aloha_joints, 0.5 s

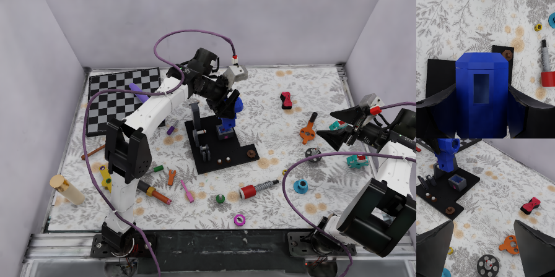R joints -36 74 52 -29 -84 -52, 303 -320 238, 63 77 -9, 77 -64 2, 79. L joints -32 122 117 -49 34 23, 393 -33 191, 12 -74 -67, -93 -32 19, 52. Camera -181 24 963, 51 2 -86, 0 -100 -2
[-0.552, 2.125, 2.035, -0.858, 0.602, 0.403, 0.56, -0.632, 1.298, 0.905, -0.505, -1.469, -0.905, 0.86]

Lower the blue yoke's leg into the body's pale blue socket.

[-0.573, 2.128, 1.843, -0.650, 0.480, 0.574, 0.41, -0.630, 1.309, 0.905, -0.542, -1.470, -0.934, 0.86]
